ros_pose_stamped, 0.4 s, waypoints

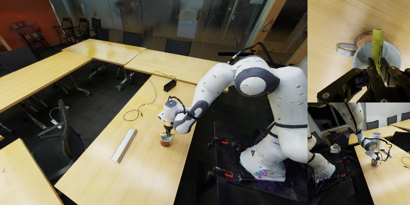R 545 -93 112, -1 0 -100, -25 97 1, 15. Camera 494 433 978, 21 -68 -70, -96 -28 -1
pose: {position: {x: 0.5447, y: -0.0927, z: 0.1121}, orientation: {x: 0.124, y: -0.992, z: -0.002, w: 0.004}}
gripper: {position: 0.0149}

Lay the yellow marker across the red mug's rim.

pose: {position: {x: 0.5510, y: -0.0887, z: 0.1100}, orientation: {x: 0.123, y: -0.992, z: -0.001, w: 0.003}}
gripper: {position: 0.0000}
